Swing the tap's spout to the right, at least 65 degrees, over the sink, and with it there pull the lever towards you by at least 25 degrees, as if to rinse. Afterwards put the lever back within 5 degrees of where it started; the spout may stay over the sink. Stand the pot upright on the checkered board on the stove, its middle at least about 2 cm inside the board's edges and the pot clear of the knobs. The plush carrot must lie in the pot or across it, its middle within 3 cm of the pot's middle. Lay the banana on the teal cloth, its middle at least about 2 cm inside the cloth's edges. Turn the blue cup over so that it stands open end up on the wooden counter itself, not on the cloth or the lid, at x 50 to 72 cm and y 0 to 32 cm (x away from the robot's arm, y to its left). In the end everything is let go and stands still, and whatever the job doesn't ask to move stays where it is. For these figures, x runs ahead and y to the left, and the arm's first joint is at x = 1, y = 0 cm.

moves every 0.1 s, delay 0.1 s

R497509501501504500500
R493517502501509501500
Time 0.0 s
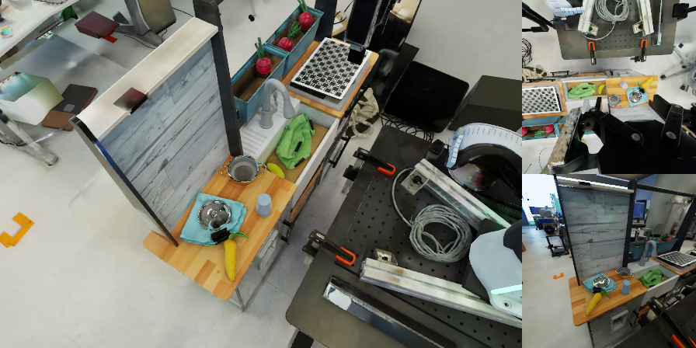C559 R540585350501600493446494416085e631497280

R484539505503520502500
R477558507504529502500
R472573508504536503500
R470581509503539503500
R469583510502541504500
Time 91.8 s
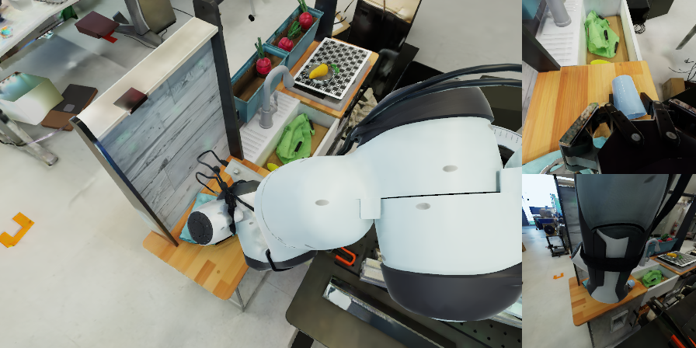C559 R502711352538573556583500444048e540569279

R500500501500500500460
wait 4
R500496501497500502490
R500492500494500504490
R499484499488500508490
R500476498483501511490
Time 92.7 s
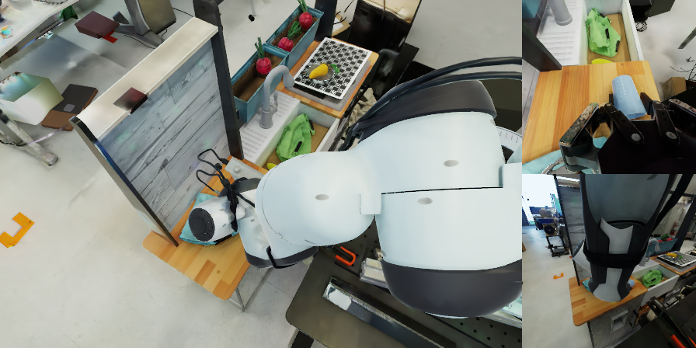C559 R502711352537574556583500445048e540569280

R500475496478502513490
R501476494475502514490
R500479493474502515490
R500481492474502515490
R499484492474502515490
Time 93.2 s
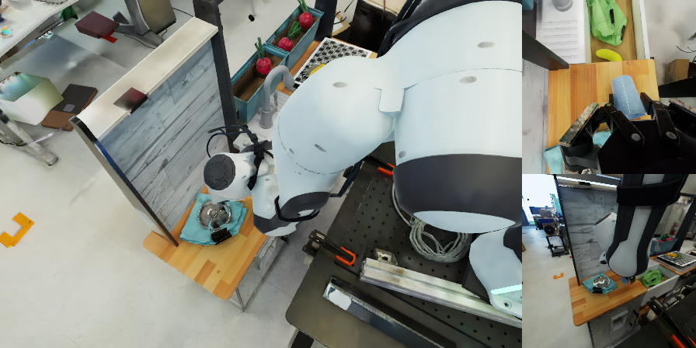C559 R499704355521591535584502445048e544552296

R499486492474502515490
R498487493474501515490
R497487494475501515490
R497488495475501515490
R496490494475501515490
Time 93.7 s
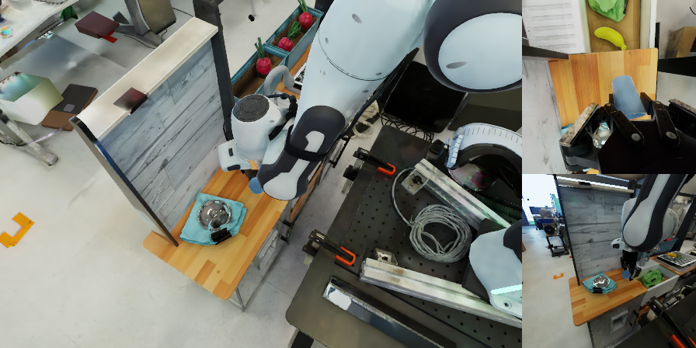C559 R498699355502600505583501445048e557543321

R496494493475501515490
R497497492475501515490
R497504490475501514490
R497510488474501514490
R496515487473501514490
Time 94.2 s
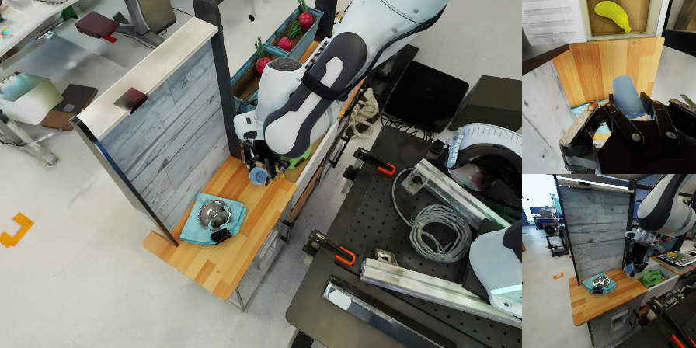C559 R498694356483596478583502444047e576543345

R494517487473501515490
R493519488473501515490
R492520487473501515490
R491525486478501512490
R491529485482502510490
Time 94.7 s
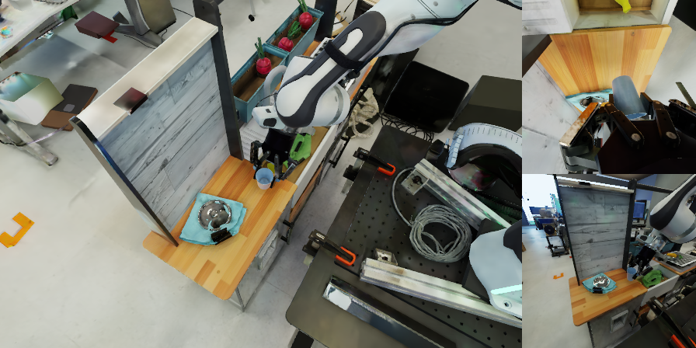C559 R501697354468582453583501445047e594556360

R490531485488502506490
R489530484491501503490
R489524486493500501490
R490518489495500500490
R491513492495500500490
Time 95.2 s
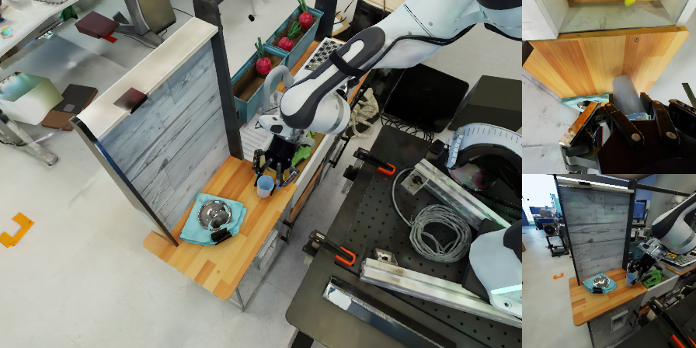C559 R500705352461575446583502444047e599568364

R493510492496500499490
R494509492496500499490
R495509491496500499490
R495509490496500499490
R496509492496500499490
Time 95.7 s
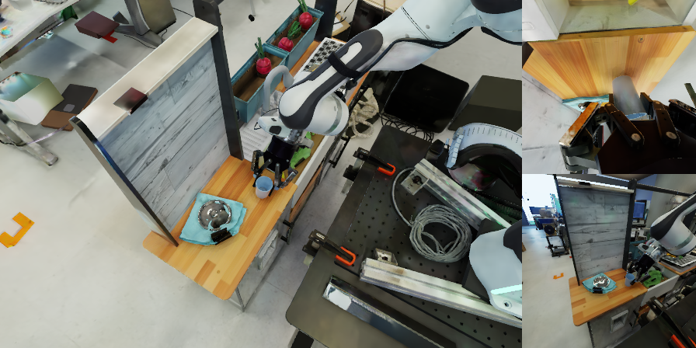C559 R499705352461574446582502443047e599570364

R497508495
R500506499
R502503501
R503503502
R503503501
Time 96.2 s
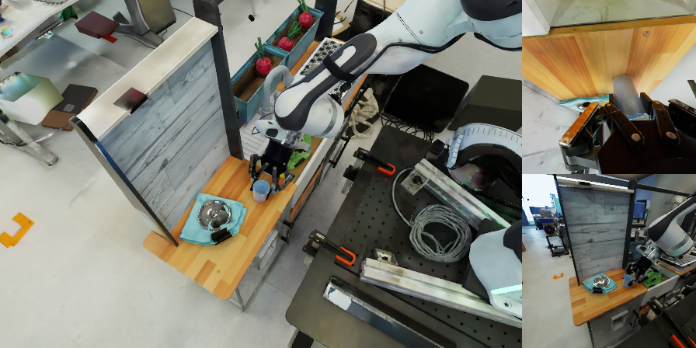C559 R498707350461572443582500443047e597572364

R503503501
R503503501
R503503501501500499533
R503503501501500499533
R503503501501500499533
R501500501501500500525
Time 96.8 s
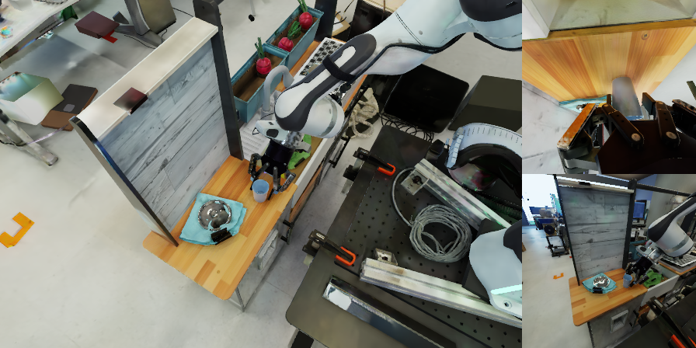C559 R498708350462573443583499444059e597572364

R498497500501500501517
R497496500501500501508
R497496500
R497496500
R498496500
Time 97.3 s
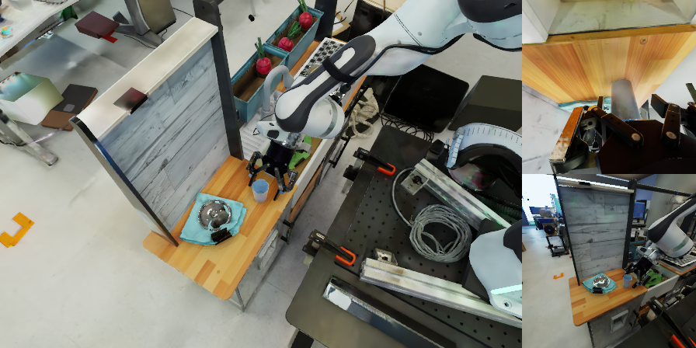C559 R499708351462573443583500444080e597573364

R500497500
R501498499
R502498499
R502498499
R504492502
R506486505
R512471513
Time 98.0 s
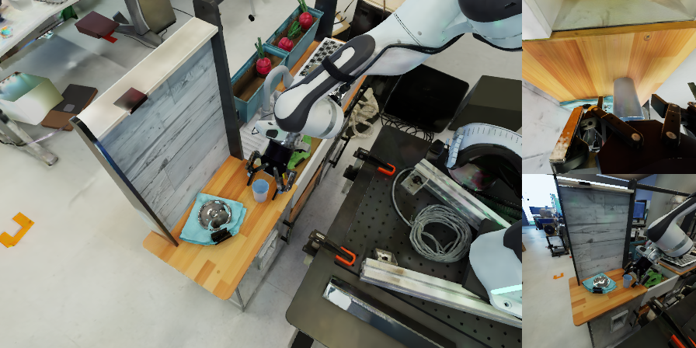C559 R498708351461573444583501444080e597572364

R517458519
R522452522498503496505
R526451522497505493505
R529465518494514484500
R529478514493521478500
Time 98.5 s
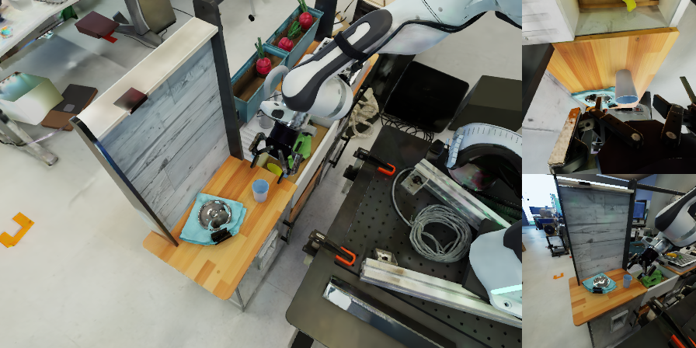C559 R502696359460574446580500440085e602563364

R527492511492528472500
R526501511492531469500
R521505515493534467500
R517506519494536467500
R513505522496537468500
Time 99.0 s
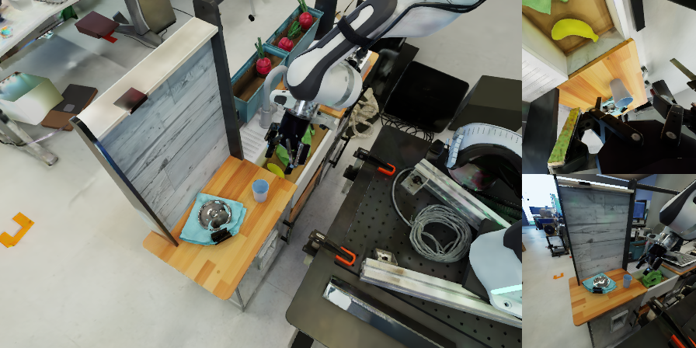C559 R509693364465579450555474421085e600553361

R510505525497538469500
R508505527497539470500
R507506528498540471500
R506507528498541473500
R505507527499542473500
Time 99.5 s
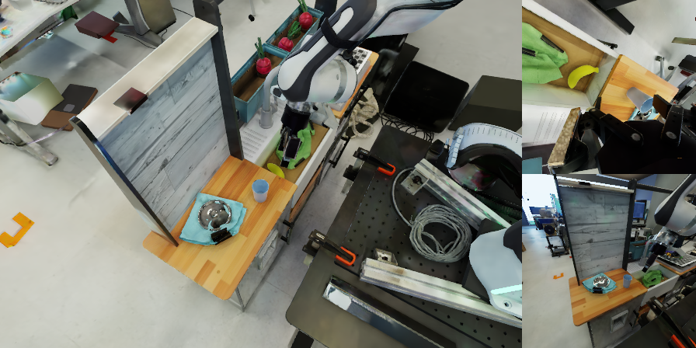C559 R514696373477589460495458409085e587547353

R503508528499543474500
R502508528500543475500
R499508529500543476500
R498509529500543477500
R496510529501542478500
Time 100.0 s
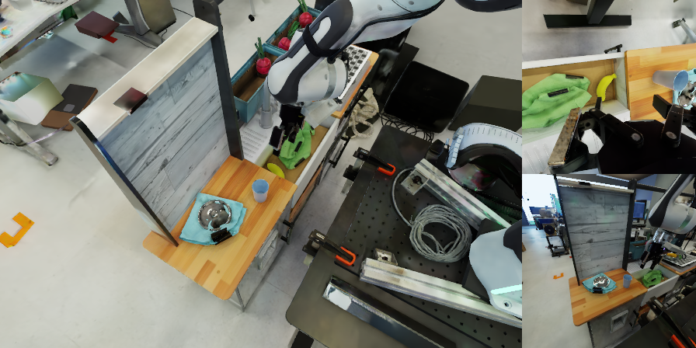C559 R516698384487595471439469427085e576547346

R494513530501541479500
R494515524501533484500
R494516518500526488500
R497516510499516492500
R500514505498510495500
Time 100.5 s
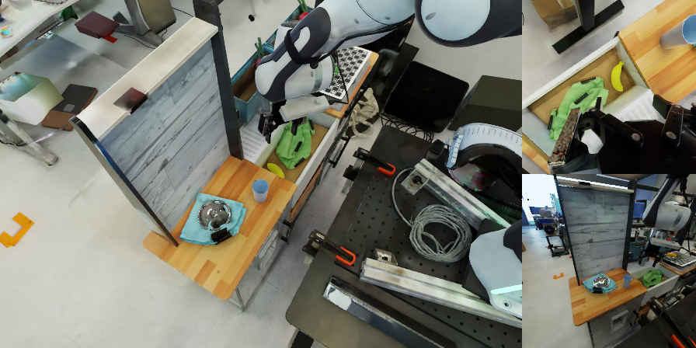C559 R514698393495598479410486458085e567550341

R501512502497506496500
R502510500497504497500
R501509499497503497500
R501509499497502498500
R500509499498502498500
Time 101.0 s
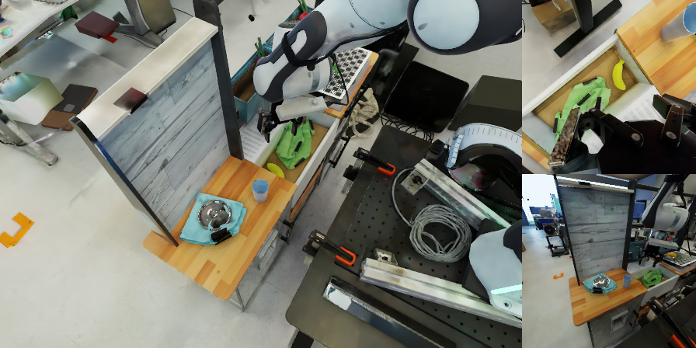C559 R514700394496598478408489464085e566552341

R500507500
R500505500
hold
hold
R500497500
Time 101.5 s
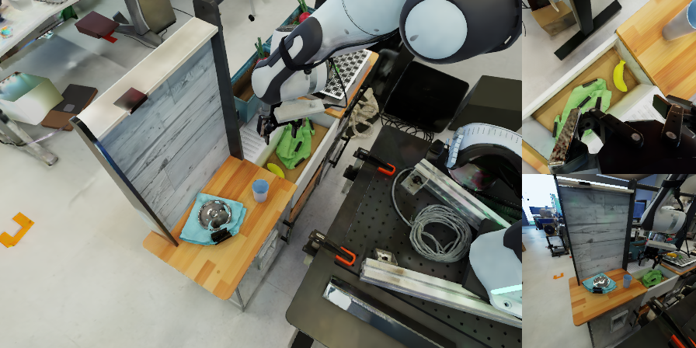C559 R514702394498597477407490465085e565555341

R501497500
R501497499
R501498499
R501498498
R501498498
R501498498
R501498498
R501498498
R501498498
R501498498
R501498498
R501498499
R501498499
hold
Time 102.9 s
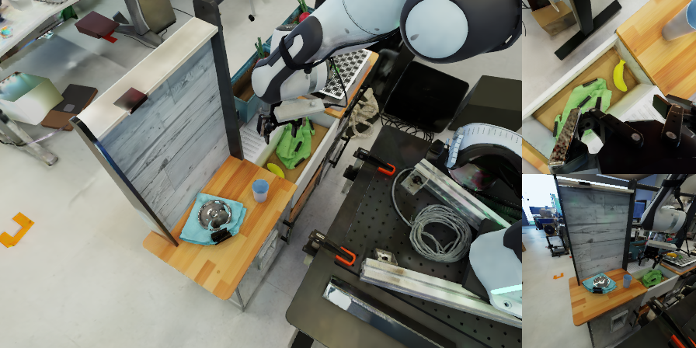C559 R514702394498597477407490465085e565555341

hold
hold
hold
hold
R499505499500500500494
R499509498500500500494
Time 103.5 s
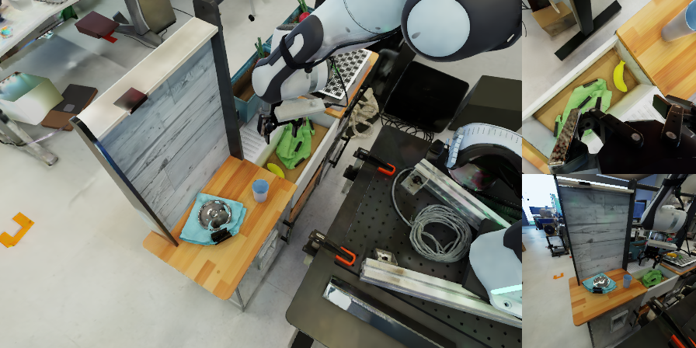C559 R515701394498597477407490465084e565554341

R499519495500502500480
R498529493499503500485
R497539493500504499472
R496546494500505499481
R493552496501504499479
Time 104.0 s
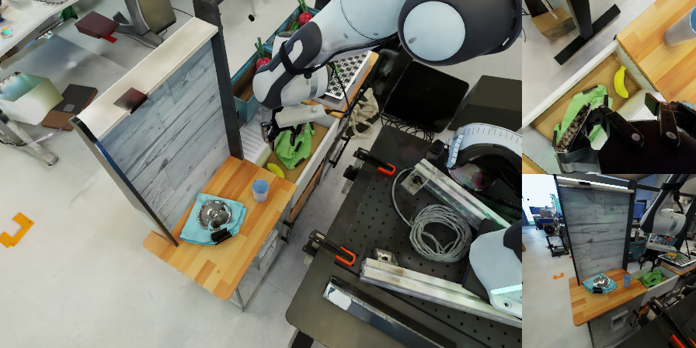C559 R516706390498597474406490467060e565557341

R491555497502504500486
R490559497503503501495
R490561497503502501500
R490554499503502501500
R490546502
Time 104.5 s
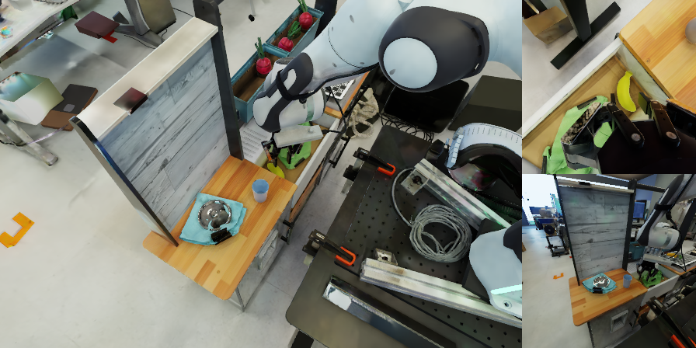C559 R516722385499596474405491470042e562568342

R489538504502501501500
R489533505
R490527506502501502500
R491524505
R492523504
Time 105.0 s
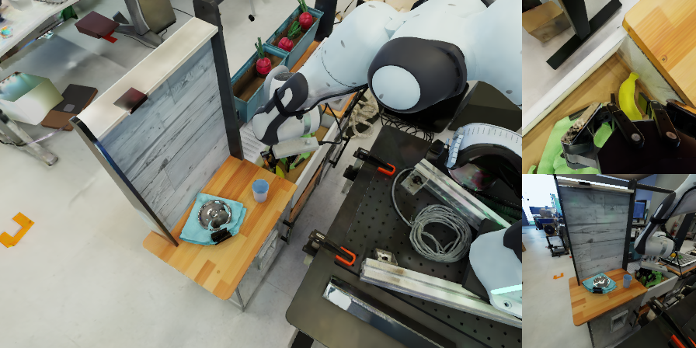C559 R515731383499597474405491470042e561577342

R492522504502502502500
R493518505502502501500
R494514506502502501500
R494511507502501501500
R494509507
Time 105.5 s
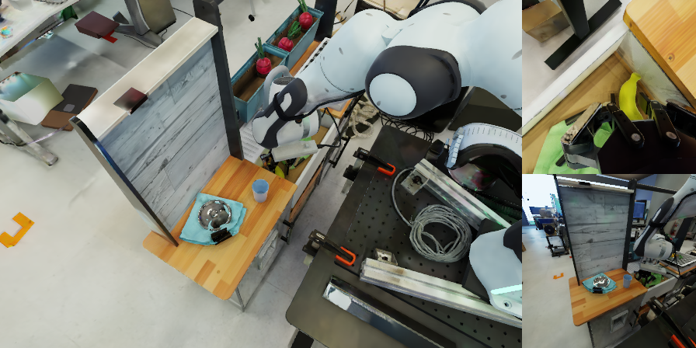C559 R515734383499597474405491470042e561580342

R495508506
R496507506
R496508505502501501460
R496508505502501501460
R496508505502501501461
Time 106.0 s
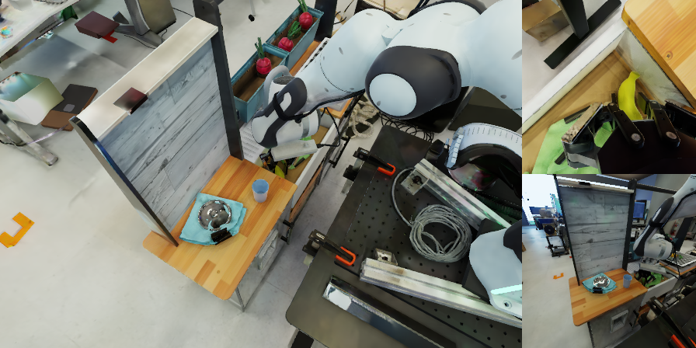C559 R514734383499597474405491470035e561580342

R496508505502501501470
R496508505502501501473
R497508505502501501474
R497508503501501501474
R498507502
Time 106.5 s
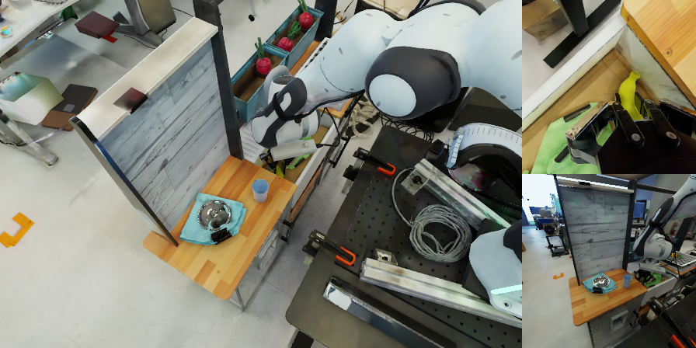C559 R514734384498597475405491470026e561580342

R499507502
R500507501
R500507501
R500503501
R500499502
R501489504
R503479505
R507469510
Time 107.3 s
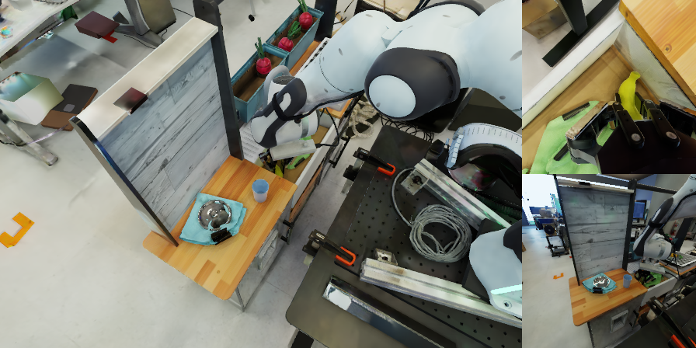C559 R513734385498597476405491471026e561580342

R512460515
R517451516
R520445513
R518435506497499499490
R514426500497498499490
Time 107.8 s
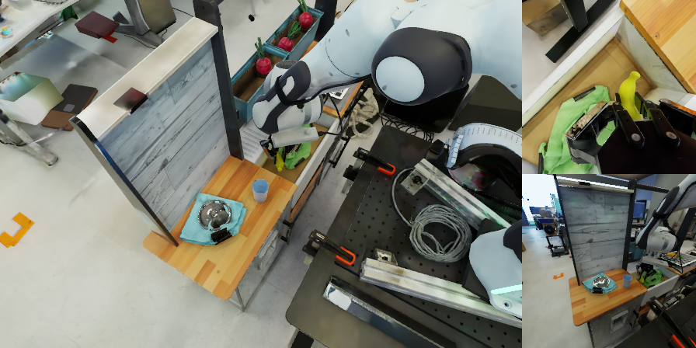C559 R514724392496598478404490473026e563572343

R511422494497497499490
R508420493498497499490
R507431492499497499490
R512446488498496498490
R516467486498497497490e509465493
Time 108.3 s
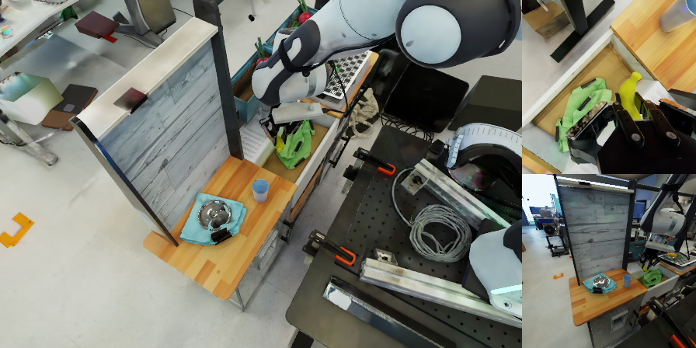C559 R513703395495597478404489473026e565556341

R518482487498497497490
R518490489498497497490
R515492490498498497490
R513491492498498498490
R511490494498498498490
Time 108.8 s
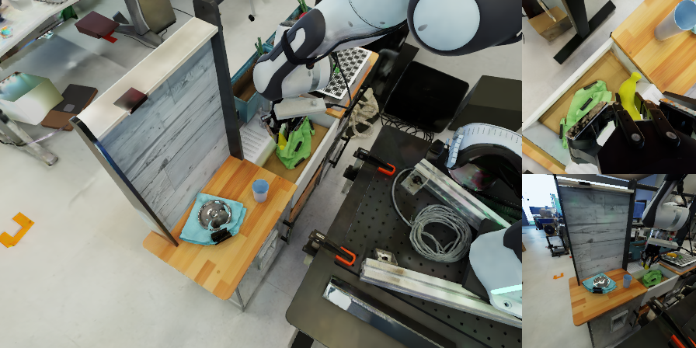C559 R515699393496597477404489472026e566551340

R509490495
R506491495
R503494496
R501497497
hold
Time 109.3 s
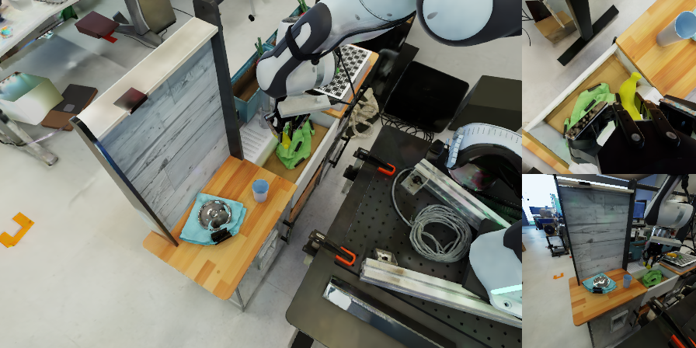C559 R518696392498597476405491471026e567548340

R499502500
R499503501
R499503501
R499503502
R499503502
R499503502
R499503502
R499503502
R499503502
R499503502
R498502502
R498501502
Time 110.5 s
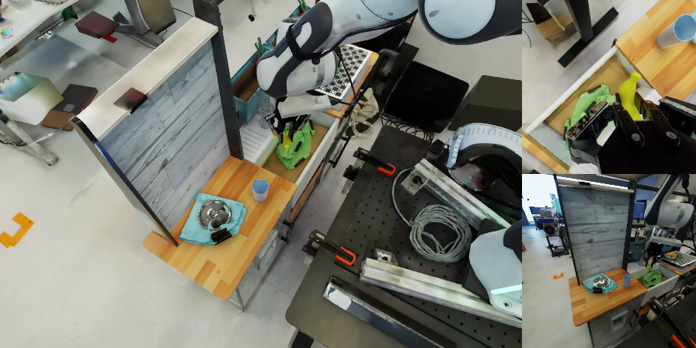C559 R518696391498597475405491471026e567548340

R498501502
hold
hold
hold
hold
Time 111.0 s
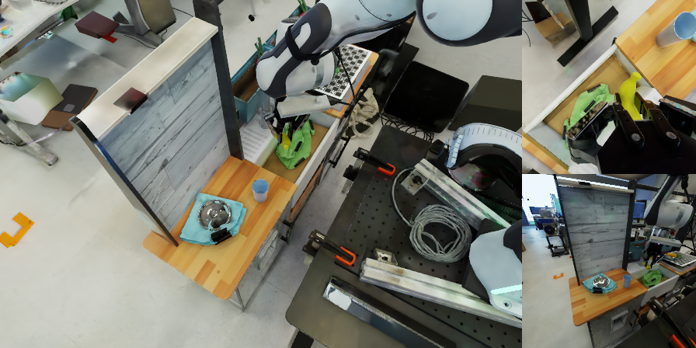C559 R517696391498597475405490471026e567548340

hold
R497492495
R494485490501502500490
R485467476501505500490
R477451463501507500490
R469444446500509500490
R466443434500511500490
R465455425500513500490
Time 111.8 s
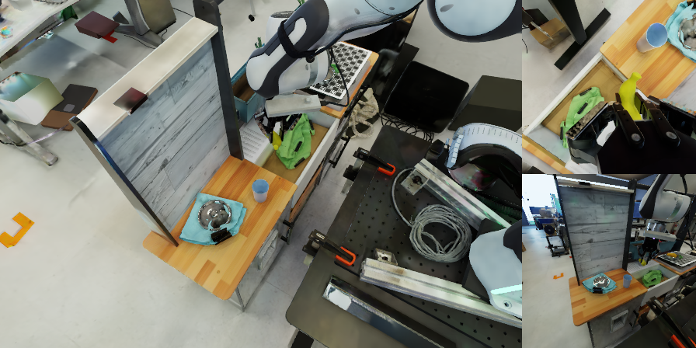C559 R508687384497597477403491477026e565542334

R465468420499515501490
R465485421500516501490
R466498423500516501490
R468516430501515501490
R470529437501515501490
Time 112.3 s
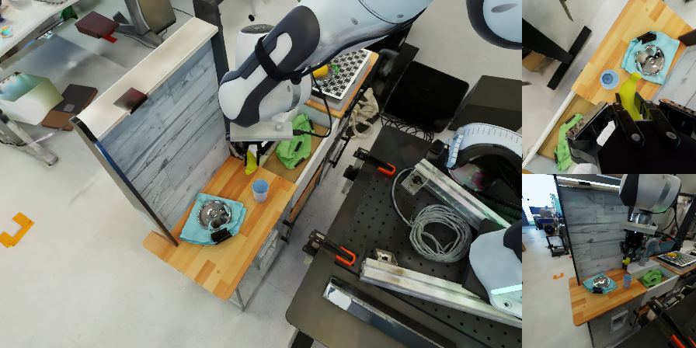C559 R491680357493597477401492494026e561534321

R475542449501513501490
R479553460500511501490
R485553477500508501490
R489550490500506501490
R491545499501504502490
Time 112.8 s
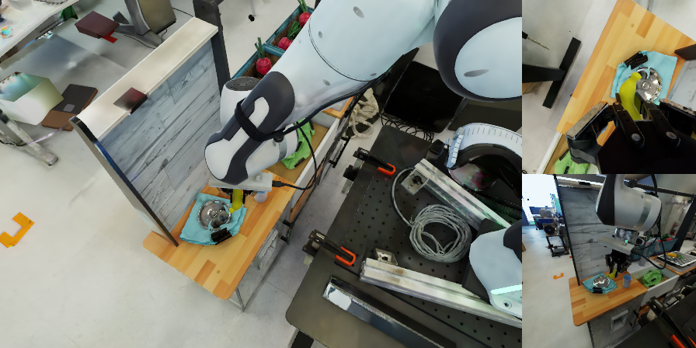C559 R483694338491597478400493506026e553542315

R492540503501503502490
R493532502500502503490
R493525501500502503490
R494517501500502503490
R494511502
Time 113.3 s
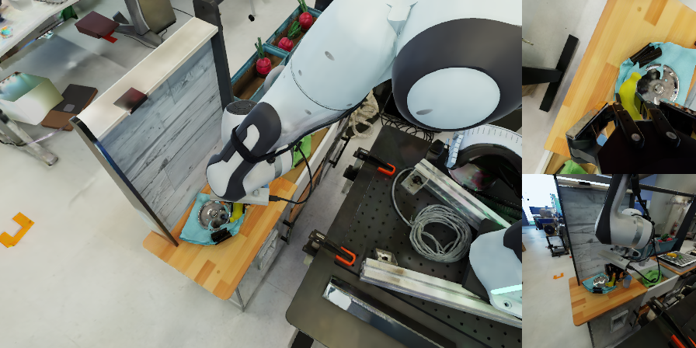C559 R482707338492597478401493508025e549553317

R495505501
R496502501
R497501500
R498500500
R498500500500501502517
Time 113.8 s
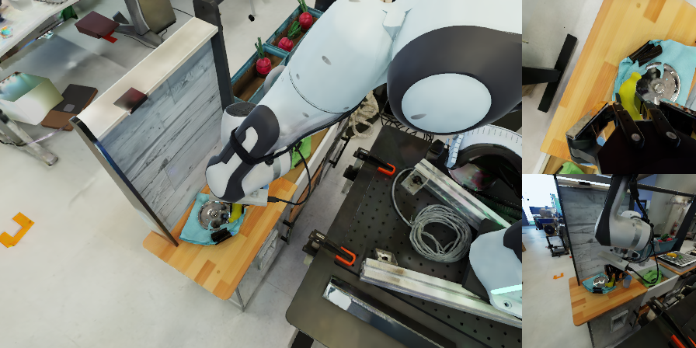C559 R481708339491597479401493508025e549555317

R498501500500501502517
R498501500500501502517
R498501500500501502510
hold
hold
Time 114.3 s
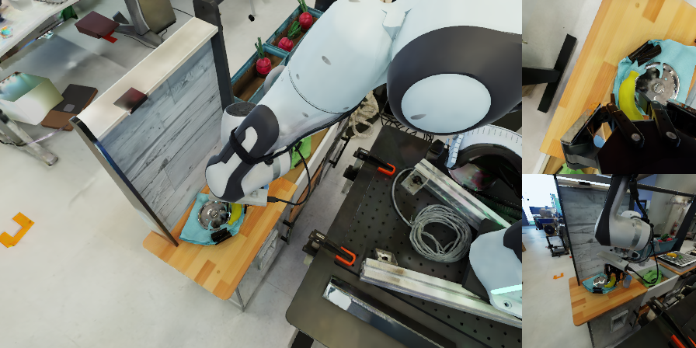C559 R481708339491597479401492509043e549555317

hold
hold
hold
hold
hold
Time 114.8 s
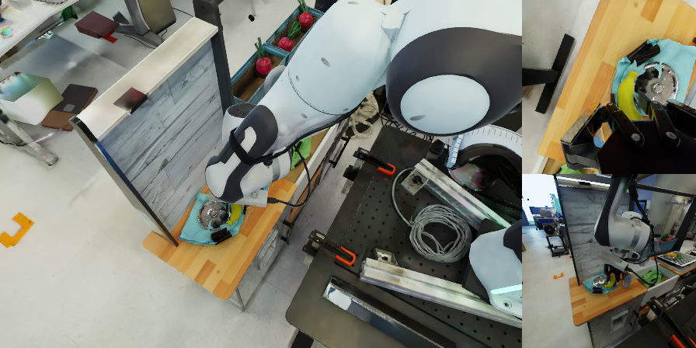C559 R480709339489597479401491509043e549555317

hold
R501491499
R501484499
R501464499
R502446498
R511428493499500499513
R521417488499500498513
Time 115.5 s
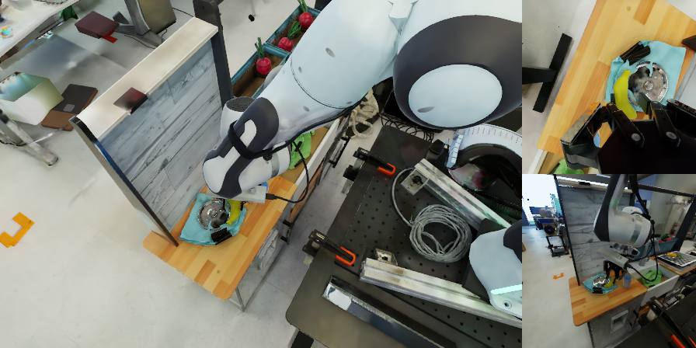C559 R478703340487597480401488509044e550550316

R534413481499500497532
R544414476499500496523
R544430476499500495529
R541445478499501495522
R532465484500501495513
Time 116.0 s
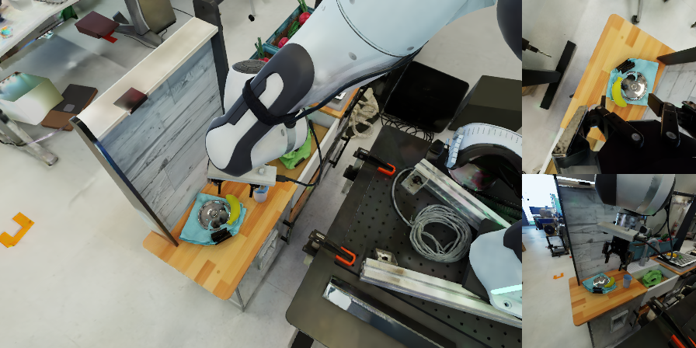C559 R483677336485597479401487507076e560530311

R525480490500502495505
R519490494500502496500
R515494496500501496500
R512495497500501496500
R509494498500501497500
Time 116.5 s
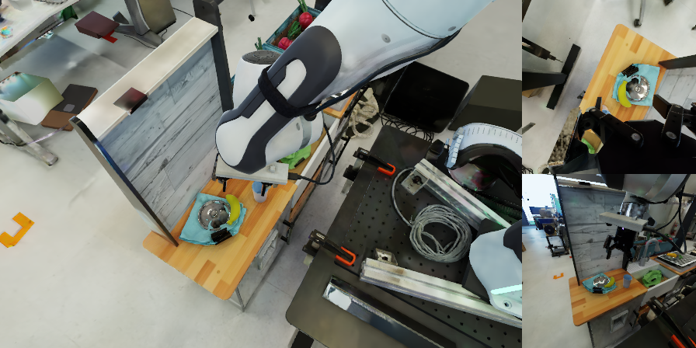C559 R488672333487597478401488508085e564523308

R507493497500501497500
R505493498
R504495498
R502498499
hold
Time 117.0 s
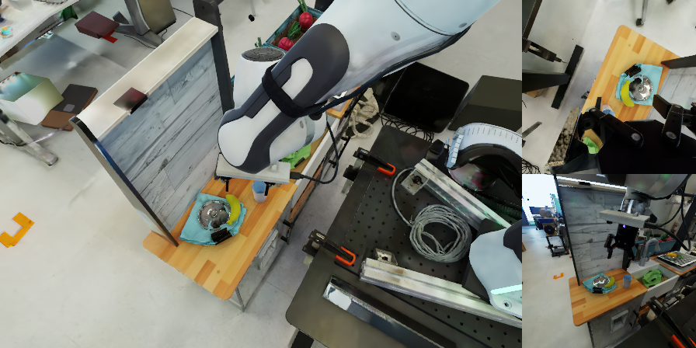C559 R490670332489597479401490509085e565522307

R500502501
R499502501
R499502501
R498502501
R498502501
R498502501
R498502501
R498502501
R498502501
R498502501
R498502501
R498502501
R498502501
R498501501
hold
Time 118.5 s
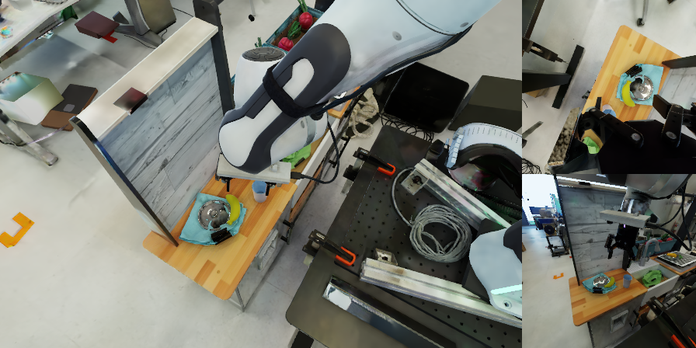C559 R490670332489597479401491509085e566521307

hold
hold
hold
hold
hold
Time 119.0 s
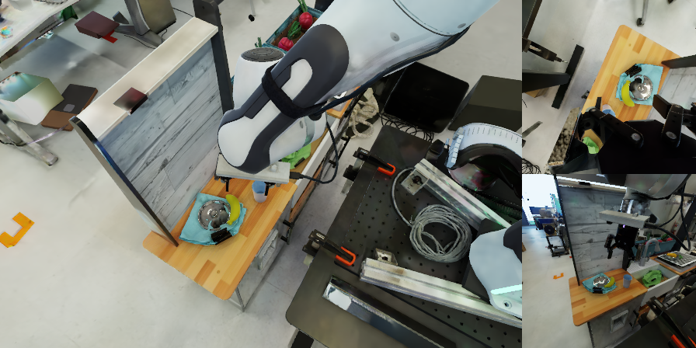C559 R490670332489597479401491509085e565522307

hold
hold
hold
hold
hold
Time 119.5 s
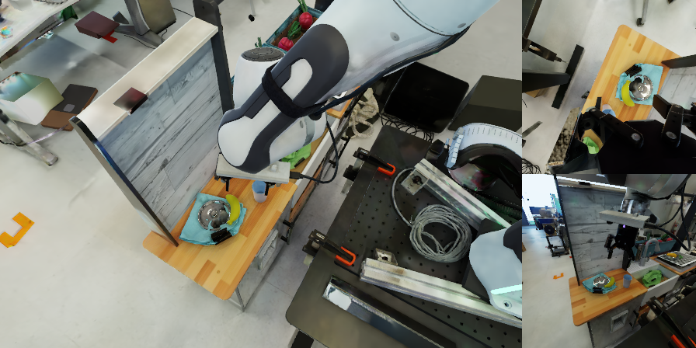C559 R490670332489597479401491509085e565522307

hold
hold
hold
hold
hold
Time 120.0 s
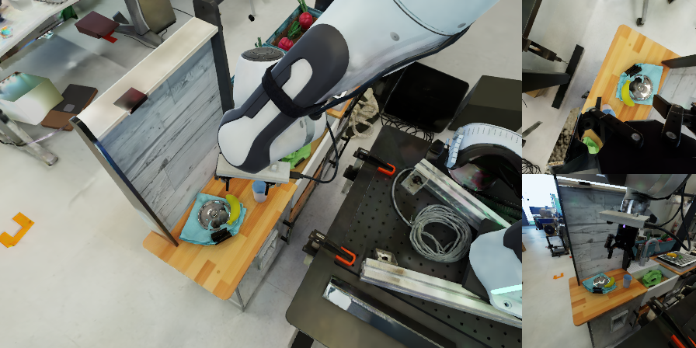C559 R490670332489597479401491509085e565522307

done
